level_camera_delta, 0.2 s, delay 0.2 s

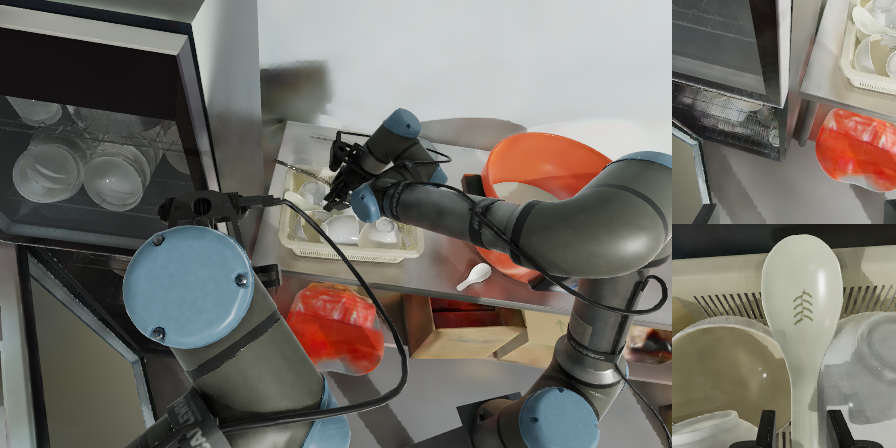R 71 815 636, -47 88 -4, 4 7 100, 31. L -101 502 240, -11 89 45, 98 1 22, 88. Camera 932, 9 82 57, 99 -11 0

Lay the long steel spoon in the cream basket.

R504471501500500500499
